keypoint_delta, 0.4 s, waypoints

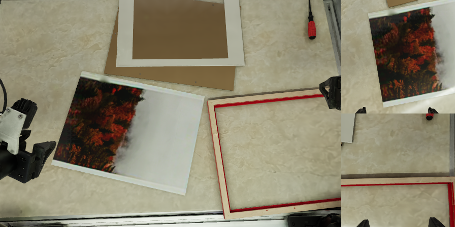R 378 556 208, -5 87 49, 99 0 10, 60. L -282 546 82, 22 83 51, 92 0 -40, 59. Camera 758, 0 97 25, 100 0 0

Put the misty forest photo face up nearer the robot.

done
